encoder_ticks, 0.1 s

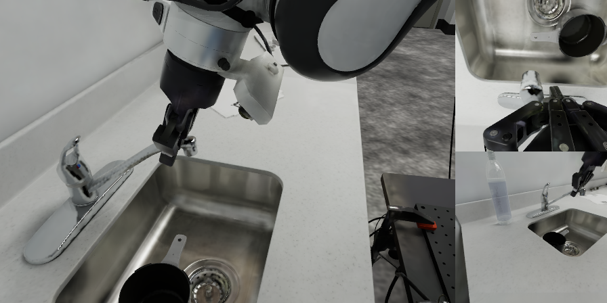R joints 1 7 8 -126 -11 153 18, 621 102 131, 34 0 -94, 0 100 0, 0. Camera 452 448 406, 18 -80 -58, -97 -23 0
2064,2125,2143,612,1925,3792,2257,0

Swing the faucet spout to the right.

2065,2125,2144,615,1925,3789,2258,0
